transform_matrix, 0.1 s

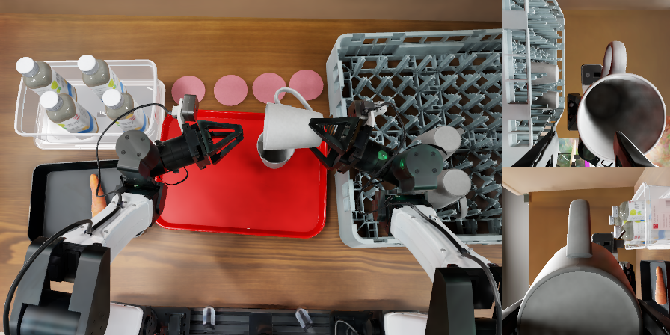R 364 -89 250, 39 92 5, -3 7 -100, 67. L 369 51 222, 34 -94 0, 2 0 100, 37. Camera 145 5 880, 23 2 -97, 2 -100 -2
right matrix: 0.919 -0.034 0.393 0.364 -0.390 0.072 0.918 -0.089 -0.059 -0.997 0.053 0.250; gripper: 0.067
left matrix: 0.938 0.021 0.345 0.369 0.345 0.004 -0.939 0.051 -0.021 1.000 -0.003 0.222; gripper: 0.037

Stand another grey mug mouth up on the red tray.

right matrix: 0.919 -0.034 0.394 0.364 -0.391 0.072 0.918 -0.089 -0.060 -0.997 0.052 0.250; gripper: 0.027
left matrix: 0.940 0.029 0.340 0.371 0.340 -0.005 -0.940 0.030 -0.025 1.000 -0.014 0.220; gripper: 0.038
